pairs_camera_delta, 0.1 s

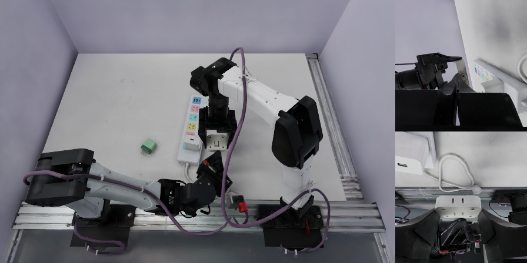R 61 37 774, 2 66 75, 100 1 -3, 65. L 65 75 741, 64 -50 58, -21 61 76, 0. Camera 836, -2 -49 -87

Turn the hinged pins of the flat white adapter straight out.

R: position x=+2 y=-2 z=+1 rotation rx=+0.9 ry=+0.5 rz=-0.5 grip=-41 | L: position x=+2 y=-14 z=-33 rotation rx=-1.0 ry=+1.5 rz=-0.3
